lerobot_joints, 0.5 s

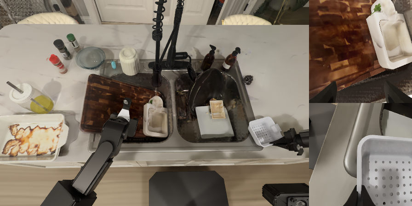R joints -9 61 7 -109 -37 84 32, 272 -275 219, 6 59 -80, 94 24 25, 3. L joints 4 -73 -5 123 69 18 -70, 359 378 300, 49 -8 -87, -26 -96 -6, 56. Camera 132 270 950, 43 -1 -90, -1 -100 1
{"right_j1.pos": -9.0, "right_j2.pos": 60.7, "right_j3.pos": 7.1, "right_j4.pos": -108.7, "right_j5.pos": -37.1, "right_j6.pos": 83.6, "right_j7.pos": 31.6, "right_grip.pos": 3, "left_j1.pos": 3.9, "left_j2.pos": -73.3, "left_j3.pos": -5.1, "left_j4.pos": 123.2, "left_j5.pos": 69.4, "left_j6.pos": 17.6, "left_j7.pos": -69.6, "left_grip.pos": 56}

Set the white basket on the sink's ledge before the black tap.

{"right_j1.pos": -17.4, "right_j2.pos": 71.2, "right_j3.pos": 17.0, "right_j4.pos": -113.3, "right_j5.pos": -45.1, "right_j6.pos": 76.3, "right_j7.pos": 31.9, "right_grip.pos": 0, "left_j1.pos": 3.9, "left_j2.pos": -73.3, "left_j3.pos": -5.1, "left_j4.pos": 123.2, "left_j5.pos": 69.4, "left_j6.pos": 17.6, "left_j7.pos": -69.6, "left_grip.pos": 56}
